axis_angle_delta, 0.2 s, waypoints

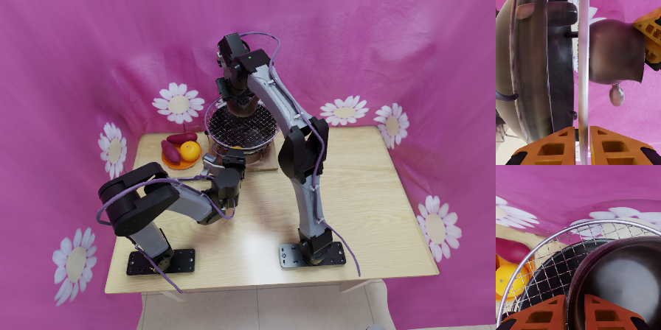R 463 9 257, 51 25 -82, 34 -94 -8, 8. L 296 -11 174, 99 -16 -4, 4 -2 100, 5. Camera -199 -13 848, 54 -4 -84, -5 -100 1

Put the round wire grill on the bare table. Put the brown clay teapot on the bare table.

right position: -0.2 0.1 3.0; rotation: 0.40 -0.91 -0.12 4.1; gripper: 0.0
left position: 0.0 0.0 0.0; gripper: 0.0
